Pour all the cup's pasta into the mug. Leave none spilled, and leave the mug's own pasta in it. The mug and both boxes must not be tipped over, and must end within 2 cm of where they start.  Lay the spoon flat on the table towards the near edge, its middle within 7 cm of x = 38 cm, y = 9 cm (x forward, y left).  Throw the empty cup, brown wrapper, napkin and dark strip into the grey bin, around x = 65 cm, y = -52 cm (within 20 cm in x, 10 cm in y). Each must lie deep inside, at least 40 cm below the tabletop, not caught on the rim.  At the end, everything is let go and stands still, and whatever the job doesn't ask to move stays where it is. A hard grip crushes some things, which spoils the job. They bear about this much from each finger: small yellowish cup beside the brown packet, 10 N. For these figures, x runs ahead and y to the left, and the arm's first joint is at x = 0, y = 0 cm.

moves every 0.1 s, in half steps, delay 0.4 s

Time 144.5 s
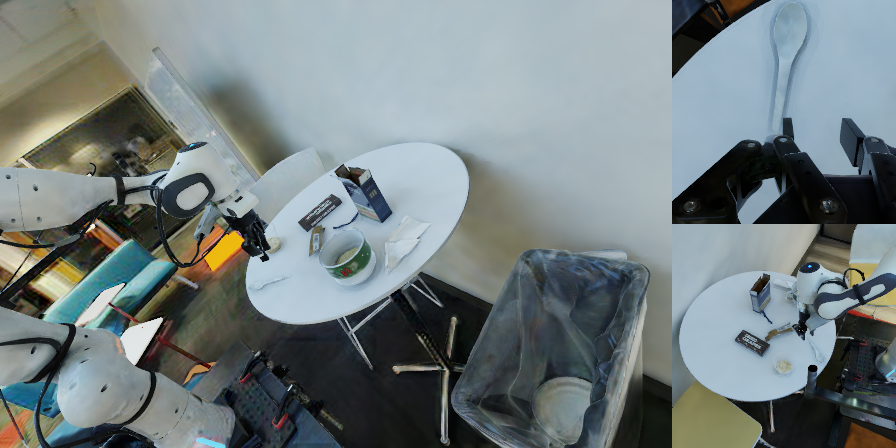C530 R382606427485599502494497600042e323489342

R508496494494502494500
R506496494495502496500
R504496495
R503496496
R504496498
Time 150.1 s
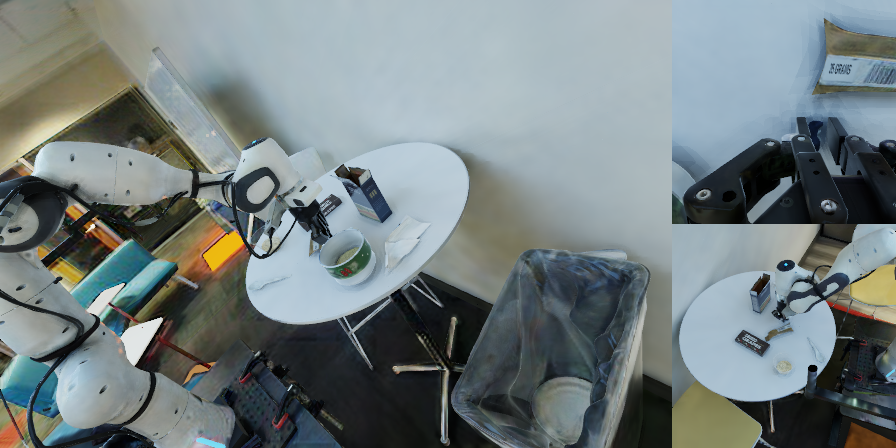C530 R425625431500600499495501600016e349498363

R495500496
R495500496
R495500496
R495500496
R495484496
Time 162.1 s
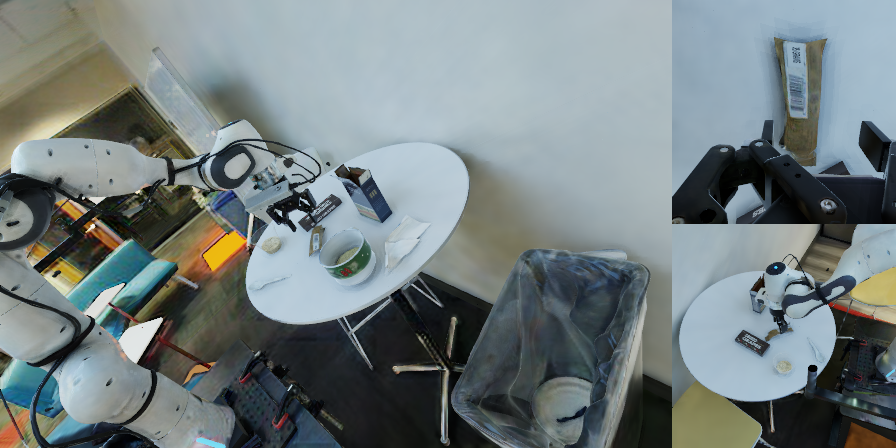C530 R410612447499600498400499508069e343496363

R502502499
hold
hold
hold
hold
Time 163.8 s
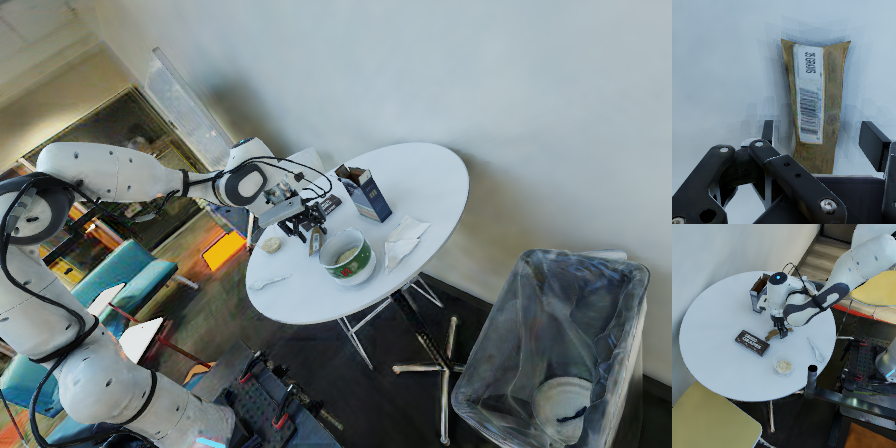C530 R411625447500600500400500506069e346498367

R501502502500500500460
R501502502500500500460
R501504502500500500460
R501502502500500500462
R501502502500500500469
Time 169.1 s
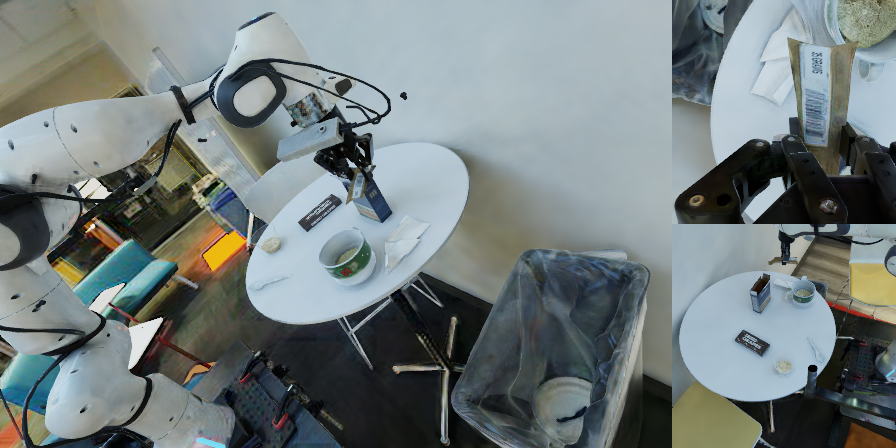C530 R472579409503600509407500538032e359500356

R640564354519550490490e581574444
R620556367517546489490e568568444
R598542394515540490490e552556452
R566524436511526492490e535538468
R541508479508516494490
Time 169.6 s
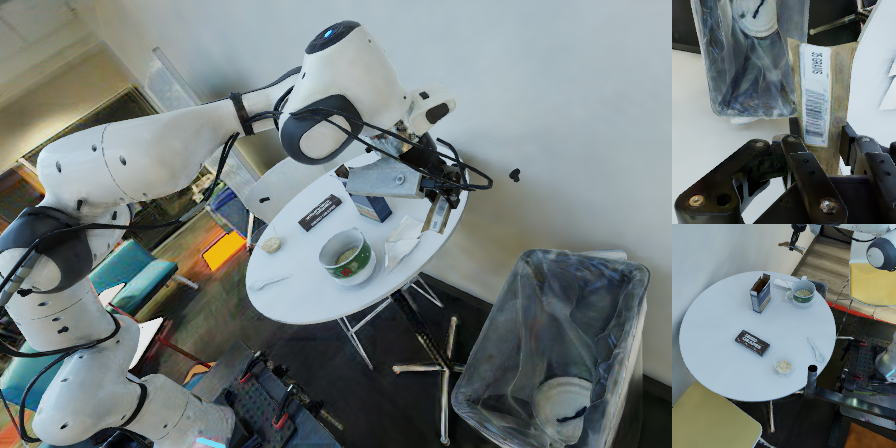C530 R508595375513597518429497570032e380514349

R525496505506510494490
R518492513504508495490
R514494509503506496490
R514496504503506496490
R512500501503504496490
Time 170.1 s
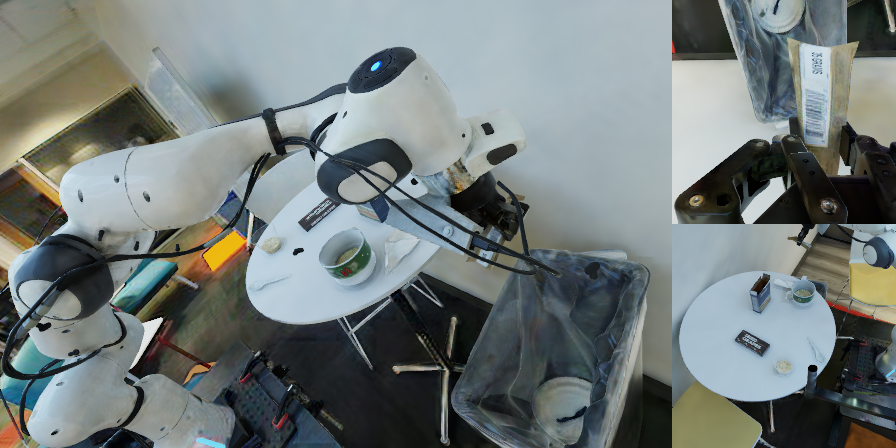C530 R520602358519596520441495581032e388522342

R507502496
R503502494
R500502496
hold
hold
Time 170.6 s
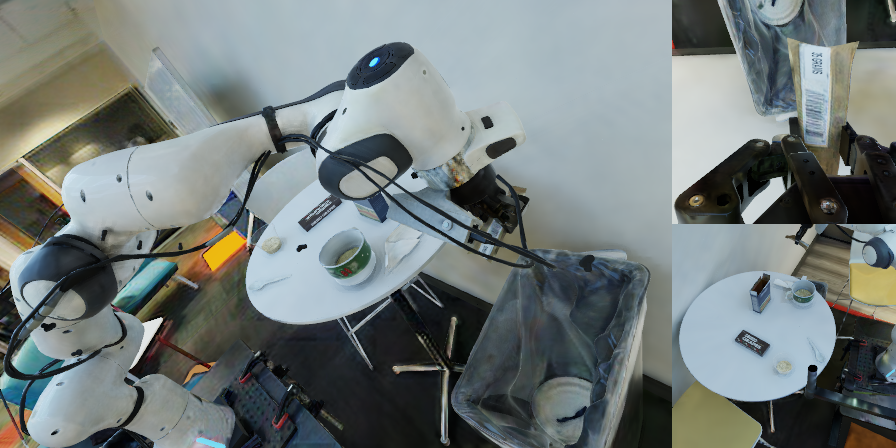C530 R521601360521595522443494582032e388523342

hold
hold
hold
hold
hold
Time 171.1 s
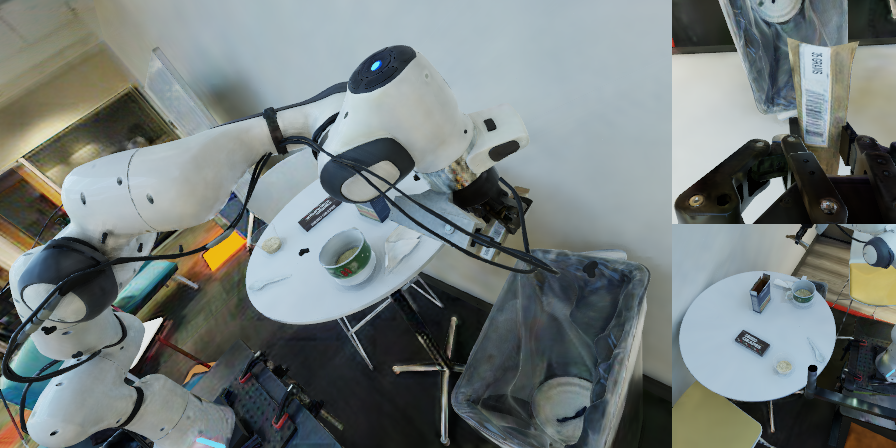C530 R522601359522595522443494582032e388523341

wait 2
R497498499497500499540
R497496499497500499540
R497496499498500501540
R496498500498500501540
R496498500498500501539
R496498500498500501530
R496498500498502501522
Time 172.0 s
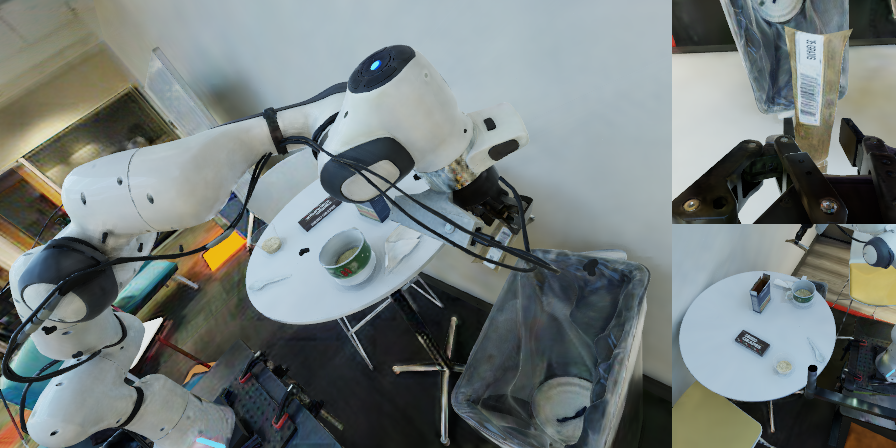C530 R522601359522595522443494582045e388523341

R496496500500502500513
R496496500
R496498497
R496498497
R496500497
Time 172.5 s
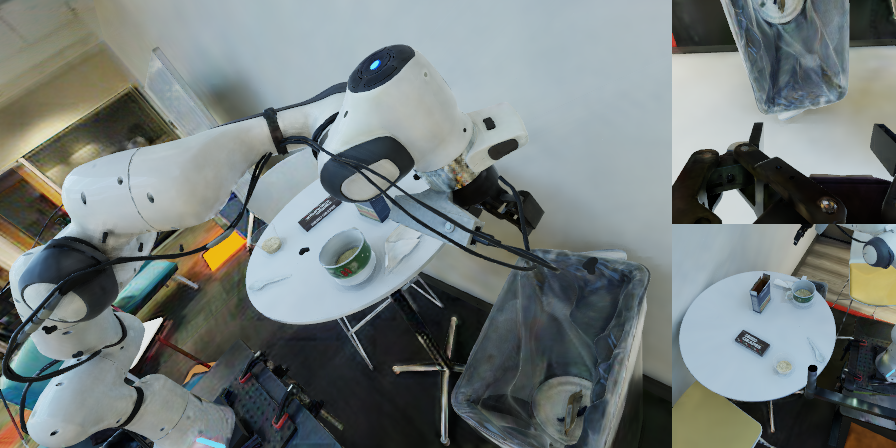C530 R522601359522595522443495582086e388523342

hold
R477506530498494505500e493492513
R417520609493482517500e475472538
R333534694486468533500e448448568
R347528669486472530500e450452560
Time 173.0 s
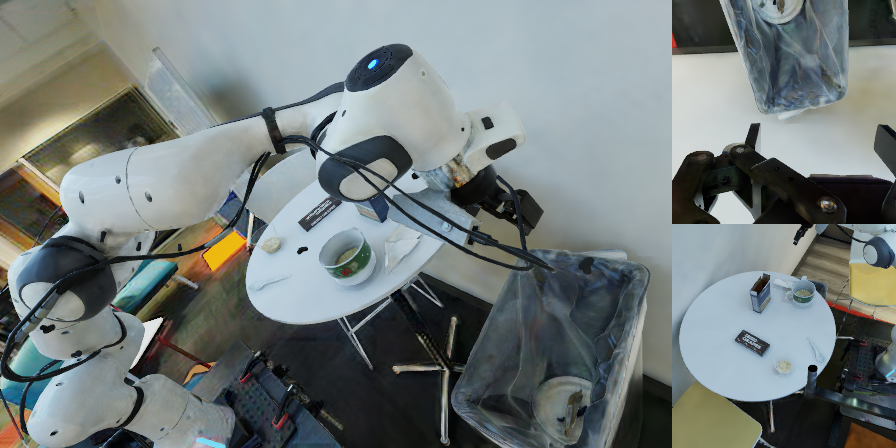C530 R522601359522595521444495582088e388522342

R297526684480466535500e431438566
R274522654478464536500e421436555
R291518610478468532500e427442541
R357508560484480522500e448458521
R424498511490490512500
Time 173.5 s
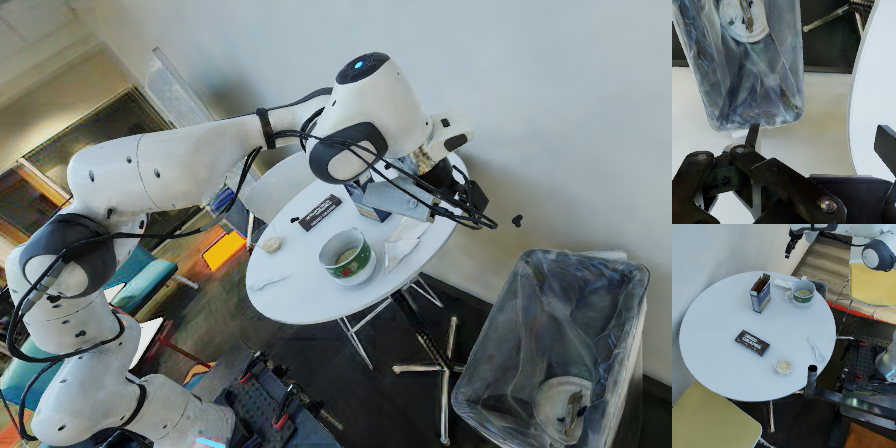C530 R505606384509598518434492575088e383517350

R470494482495496507500
R490496476498498505500
R494496485
R494496492
R495494498
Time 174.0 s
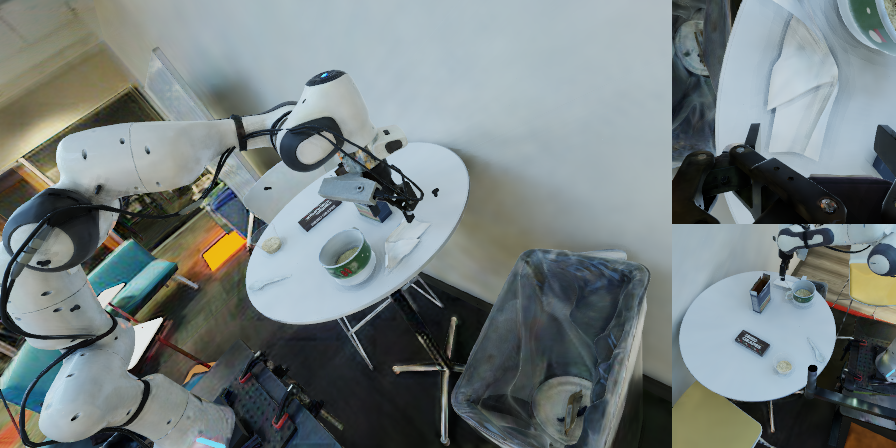C530 R477609404493599508425490565088e373510358

R498494501
R500496504
R503498505
R505498504
R506500503
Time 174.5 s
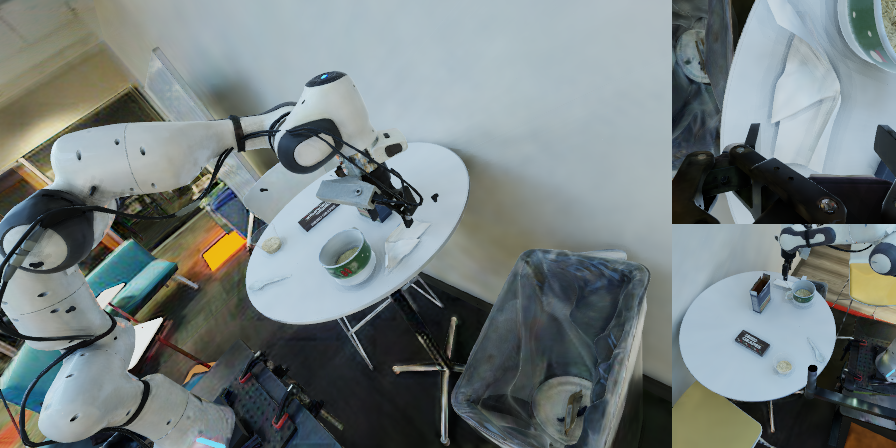C530 R475609401492599507425489566088e372509357

R505500502
R505502502
R504504503
R504504503
R504504503
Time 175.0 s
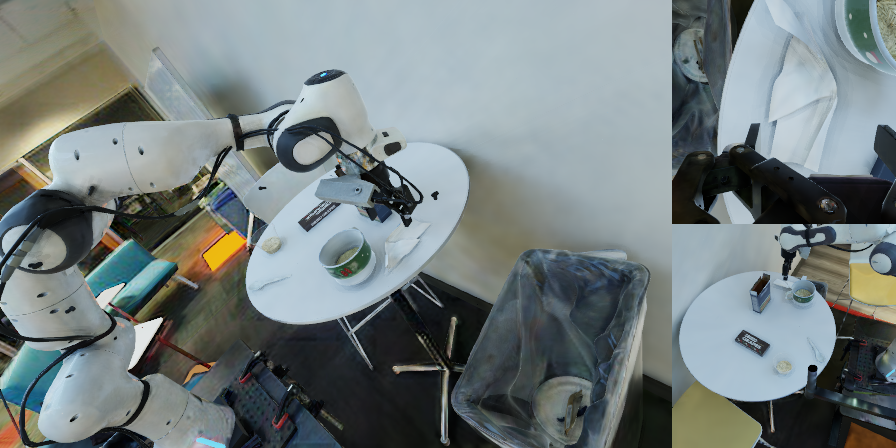C530 R475608401491599508425488565088e372509357

R503524501
R501542502
R500570504
R499588507
R501574506
R498560505
R500546504
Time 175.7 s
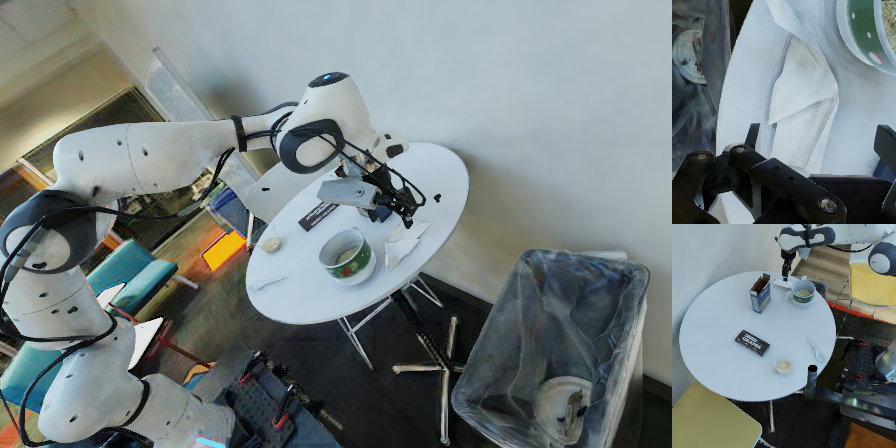C530 R475611401490599507425487565088e373510357

R500534504502500495500
R500528504502500495500
R500520504502502495500
R499512503503502494500
R501508502503502494500
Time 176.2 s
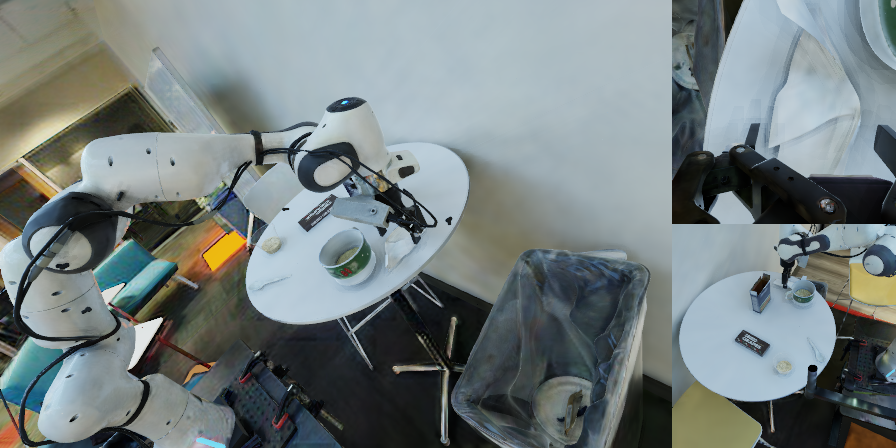C530 R474623402488599507425487564088e377514358

R499504503503502494500
R499504503502502495460
R499504503502502495460
R496502502502502495460
R494500501501502497460
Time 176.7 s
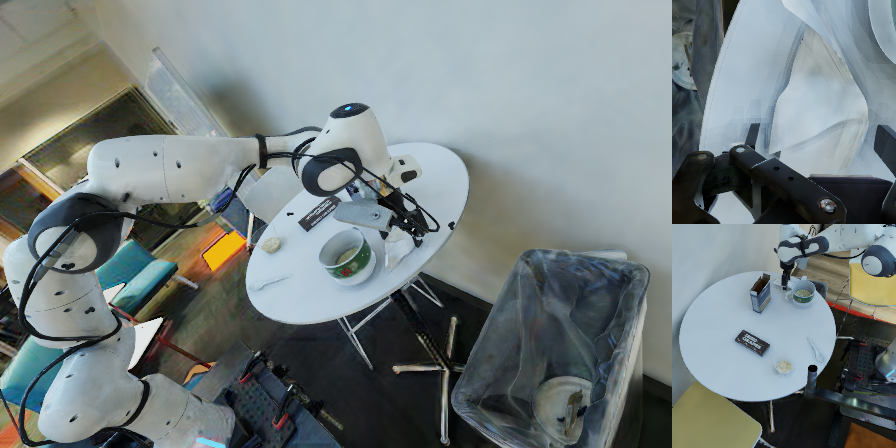C530 R474625402488599507425487564088e378514359

R492500502502500499460
R492500502500500500460
R494500501500500500460
R496500500501500502460
hold
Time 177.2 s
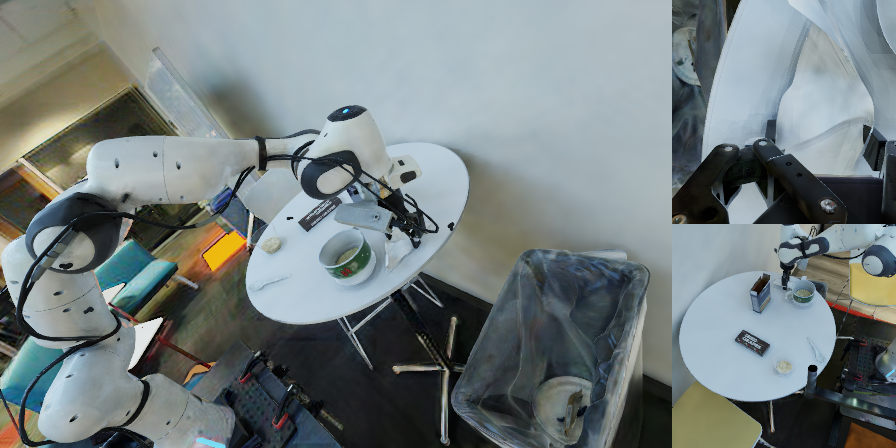C530 R475626402491599507424488565065e377514359

hold
hold
hold
R503486496
R504474495
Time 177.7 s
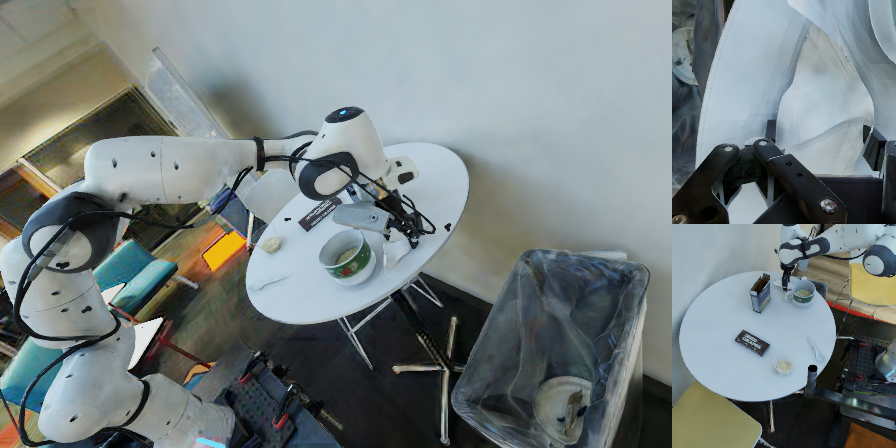C530 R474626403491599508424488564065e377513359

R507442492
R511412490
R517396484
R521392480
R517424482
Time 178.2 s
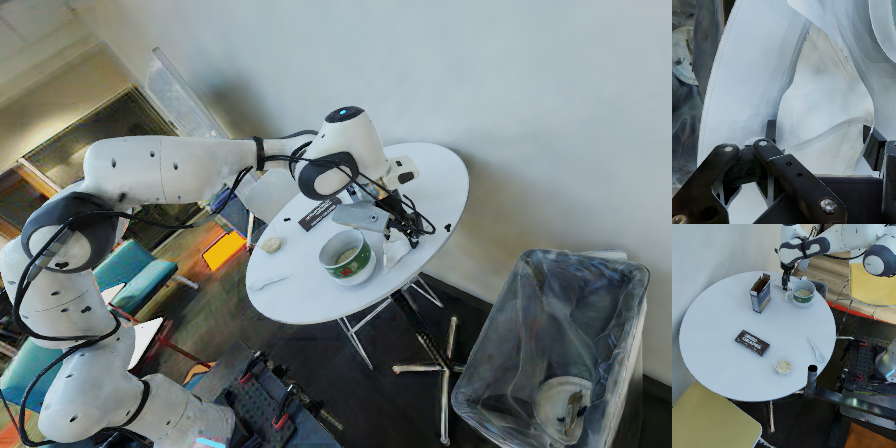C530 R474625403491599508425488565065e376513358

R513456486
R507482492
R507494496
R505496497
R507496496
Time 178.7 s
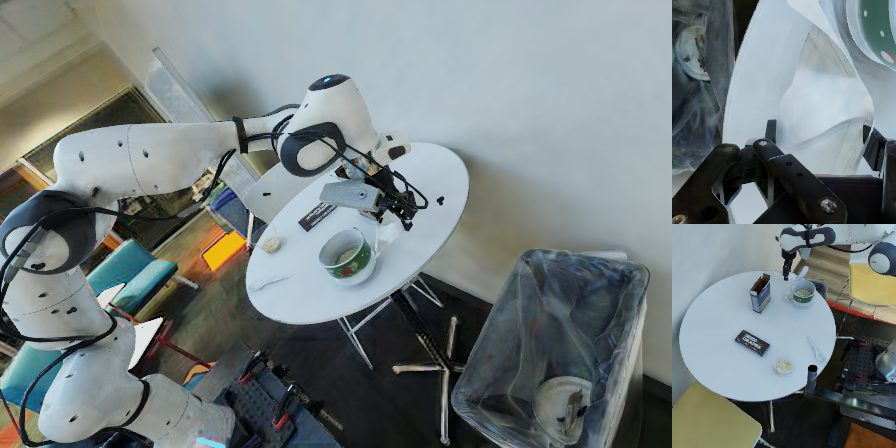C530 R476610400492599508425488565065e373509357

R508496498
R511498499
R509500500
R507502501
hold
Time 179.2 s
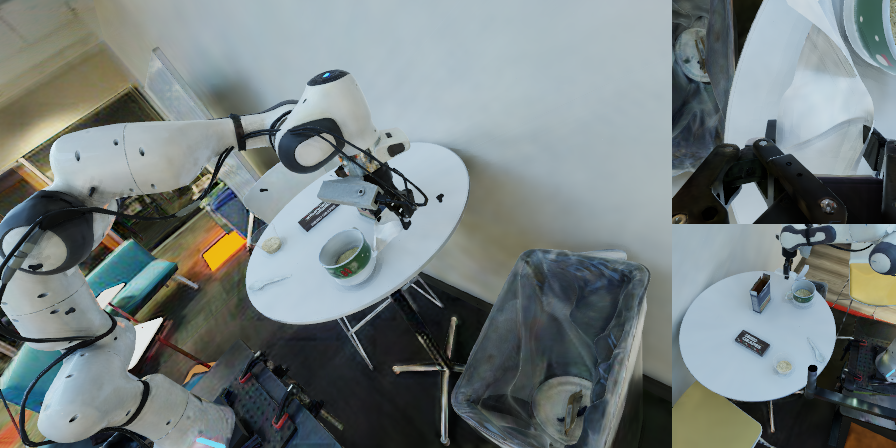C530 R476609400491599508425488565065e373509356

hold
hold
hold
hold
hold
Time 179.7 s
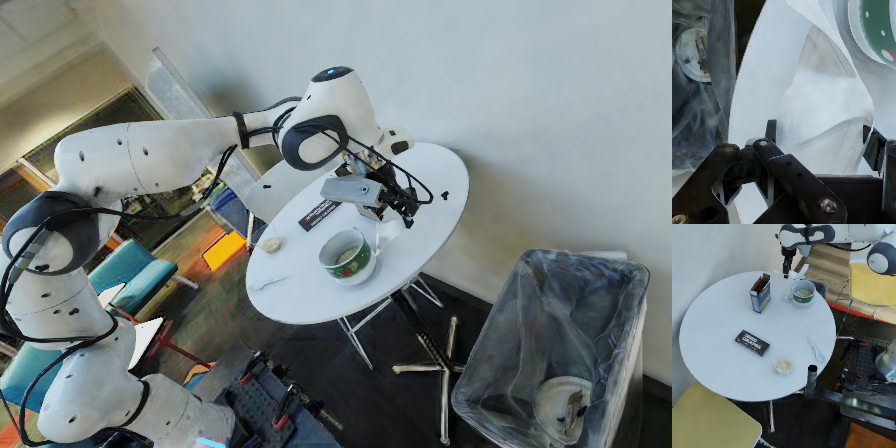C530 R478609400490599508425487564065e374510356

hold
hold
hold
hold
R526496484503508494490e505502493
R597486440510524485490e530520475
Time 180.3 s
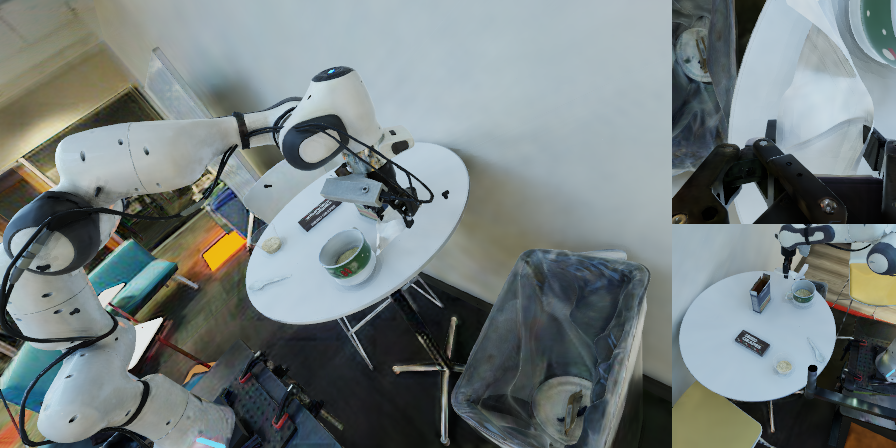C530 R478609400490599508424488564065e374511357

R685474375521542471490e558544451
R668480391520538474490e556544457
R702480351524546469490e572562444
R702480339524548465490e573572441
R679480360521542466490e565568448
R622490410515528476490e548554466
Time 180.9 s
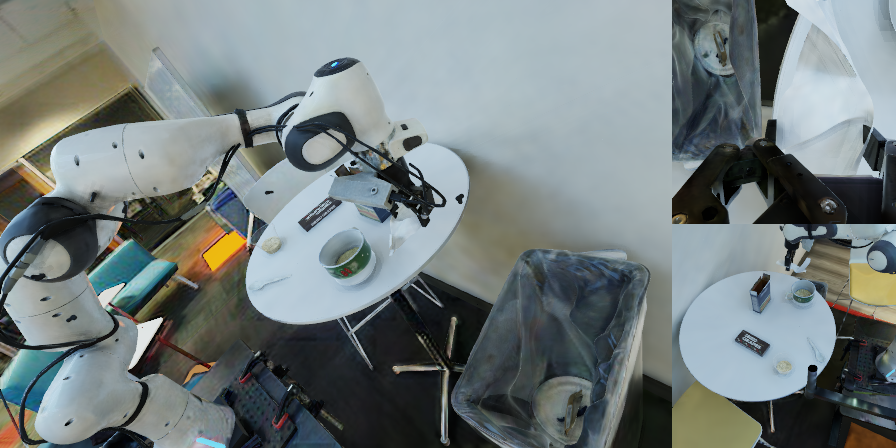C530 R490605389499599512431491571065e377512352

R571498472510514485490
R541502517509504491490
R528502532507502492490
R522502525506502494490
R520504517504504495490
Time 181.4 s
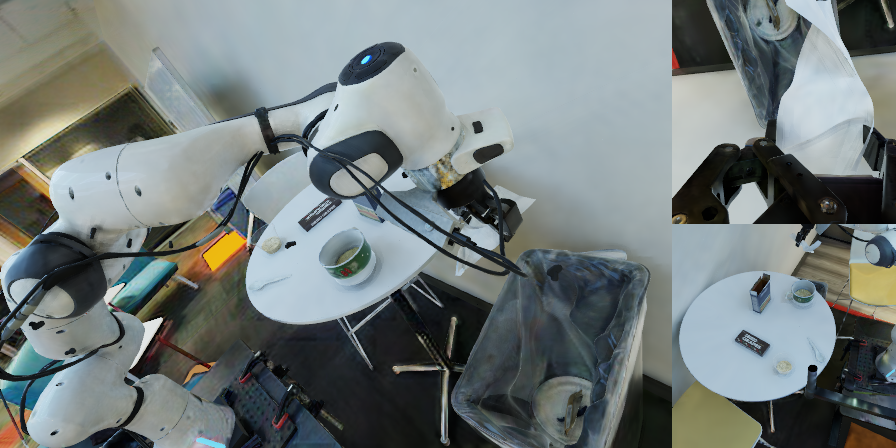C530 R517601358518597519449493586065e386520342

R516504509503504496490
R512504505
R507504501
hold
R500498496
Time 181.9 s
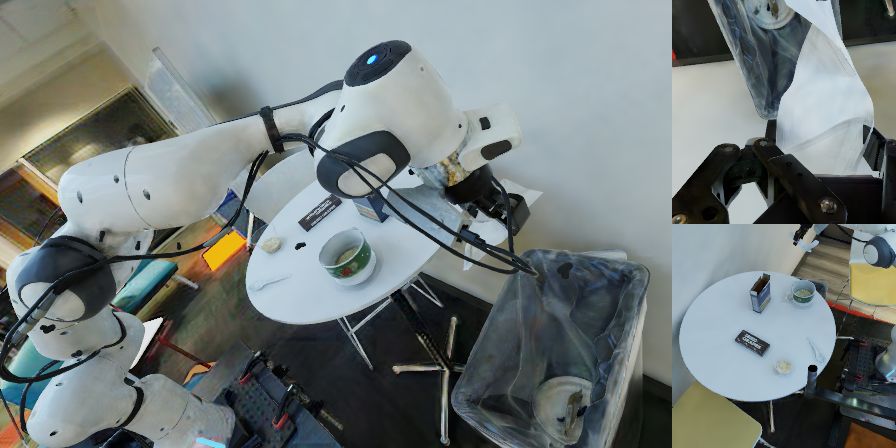C530 R520601361520596521449492586065e388522342

R498498496
R496498497
R496500500
R496500500
R496500500
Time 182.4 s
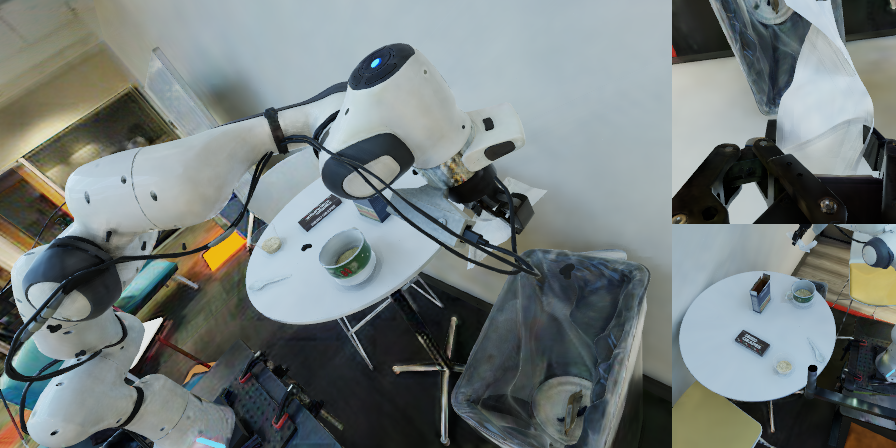C530 R522601361522595521450492586065e389523342

R496500500
R496500500
R496500500
R496498500500500500518
R496496500500500500518
R496496500500500500518
R496494500500500500512
R495492498
R495490498
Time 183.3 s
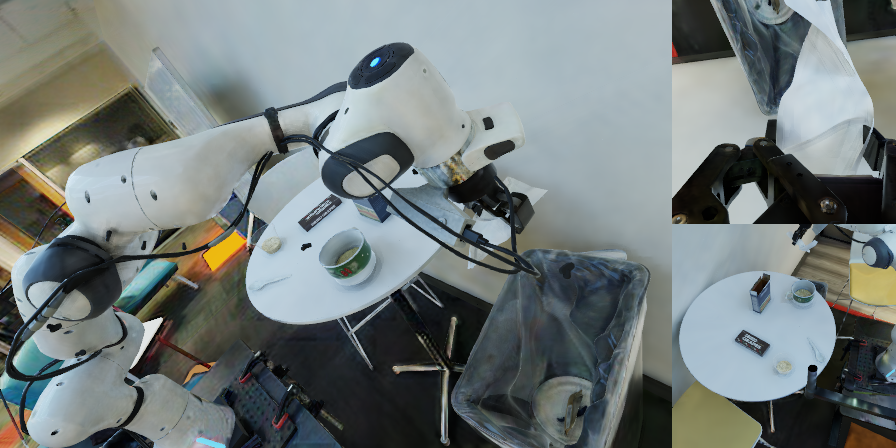C530 R522601361522595521450492586065e389523342

R481486503502502504500
R466482509502506508500
R433462519505512518500
R404446528507516526500
R380428534507518530500
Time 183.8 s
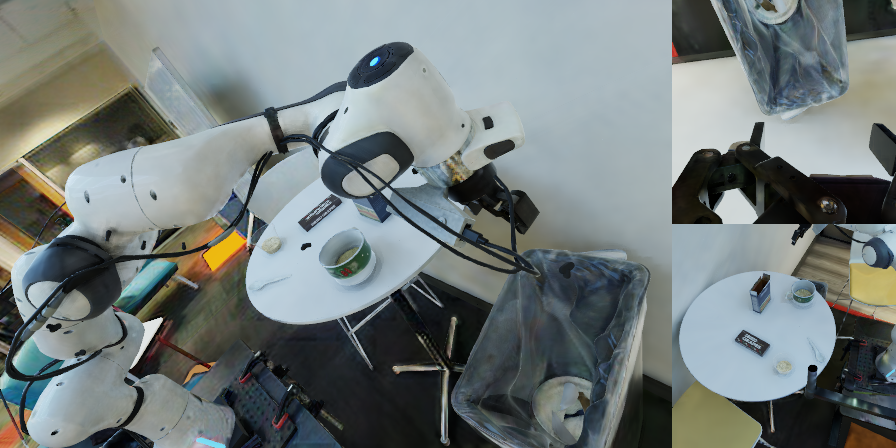C530 R522601361522595521450492587083e388523342

R369418535506520533500
R362416534507522535500
R359420534508524537500
R360424531508524537500
R360426531507524535500
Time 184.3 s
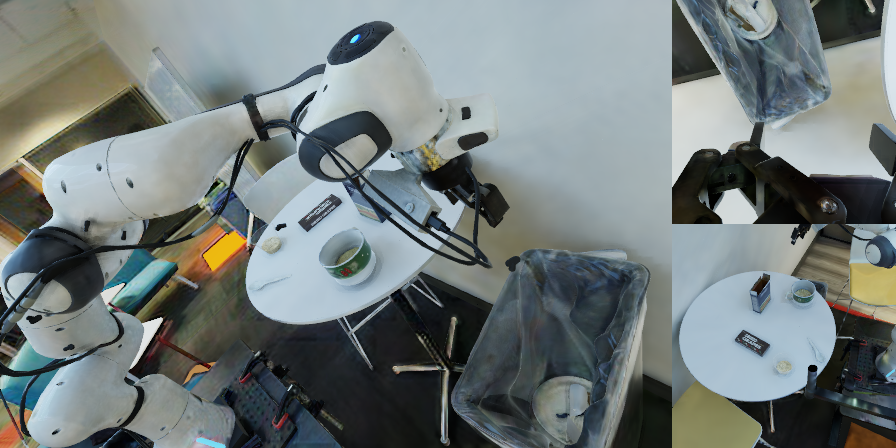C530 R513593366514596523460484590083e384517343

R369430531506522533500
R374434531508522532500
R408456519505514522500
R438478508503508514500
R463494499500504509500
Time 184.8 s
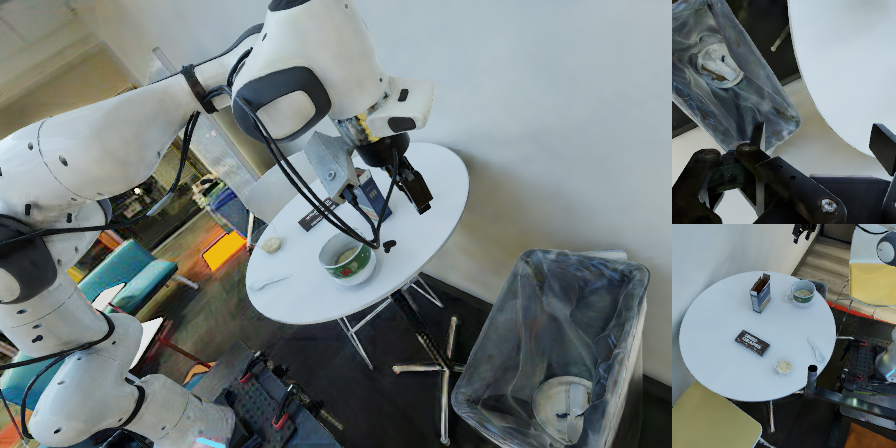C530 R491578373498596527478473594083e373507344

R474504498499502507500
R478504498
R481502499
R484498499
R488496499
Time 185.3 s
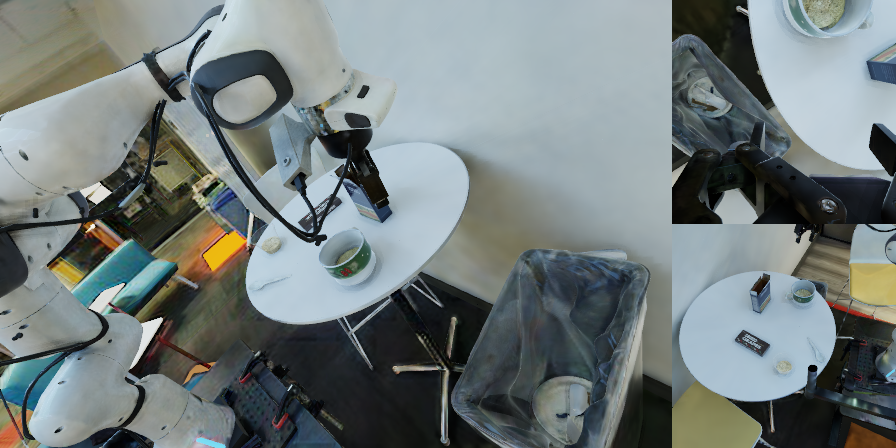C530 R480571377491595530488469594083e367502343

R493494499
R497496499
hold
hold
R502504499
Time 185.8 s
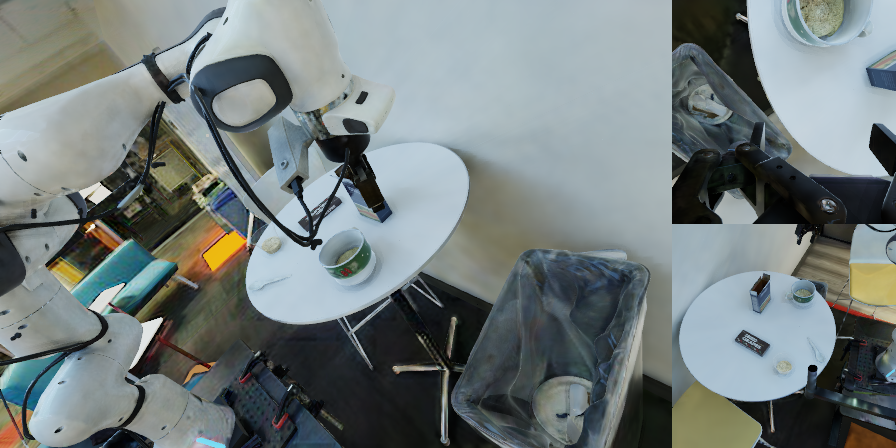C530 R478571377489595530489469594083e366502343

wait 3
R504500500
R504500500
R504500500
R498504510503500501500e501502502
R482516539507502505500e498500505
R458534583516504514500e493496513
R425552632526508524500e487494518
R392568672532514535500e477490526
R359576696535520545500e468486528
R331580707536528551500e459480529
